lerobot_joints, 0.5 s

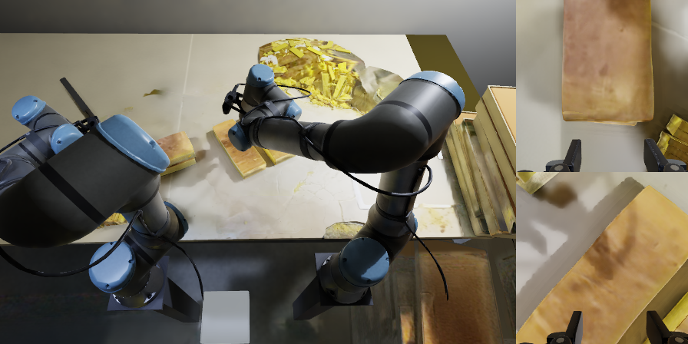R joints -47 -107 -110 -44 96 -28, 500 -4 100, 7 20 -98, 94 -33 0, 58. L joints -40 -82 -130 -64 77 114, 374 461 121, 11 -23 -97, -90 -43 0, 58. Camera -187 -28 988, 51 -3 -86, -2 -100 2
{"right_j1.pos": -47.2, "right_j2.pos": -106.6, "right_j3.pos": -109.8, "right_j4.pos": -44.0, "right_j5.pos": 95.7, "right_j6.pos": -27.8, "right_grip.pos": 66, "left_j1.pos": -40.5, "left_j2.pos": -81.8, "left_j3.pos": -129.6, "left_j4.pos": -63.5, "left_j5.pos": 77.3, "left_j6.pos": 114.5, "left_grip.pos": 66}

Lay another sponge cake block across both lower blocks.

{"right_j1.pos": -40.7, "right_j2.pos": -118.8, "right_j3.pos": -88.3, "right_j4.pos": -56.6, "right_j5.pos": 101.2, "right_j6.pos": -55.7, "right_grip.pos": 67, "left_j1.pos": -40.5, "left_j2.pos": -81.8, "left_j3.pos": -129.6, "left_j4.pos": -63.5, "left_j5.pos": 77.3, "left_j6.pos": 114.5, "left_grip.pos": 66}
